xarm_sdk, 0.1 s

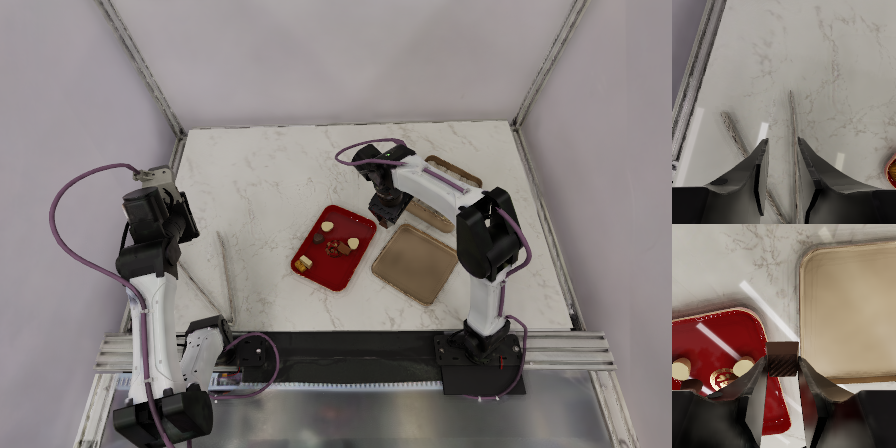R 315 -103 104, 24 -20 -95, -62 -78 1, 25. L 237 365 234, 79 20 -58, 26 -97 0, 23. Camera -190 -5 945, 50 4 -86, 0 -100 -4
right.set_servo_cartesian([315.0, -102.9, 104.4, 179.5, -18.5, -38.2])
right.set_gripper_position(241)
left.set_servo_cartesian([237.1, 365.2, 233.6, 179.6, -54.2, 15.1])
left.set_gripper_position(225)

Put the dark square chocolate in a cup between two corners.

right.set_servo_cartesian([360.7, -169.2, 115.2, 180.7, -19.8, -35.7])
right.set_gripper_position(138)
left.set_servo_cartesian([237.1, 365.1, 233.7, 179.6, -54.3, 15.1])
left.set_gripper_position(229)
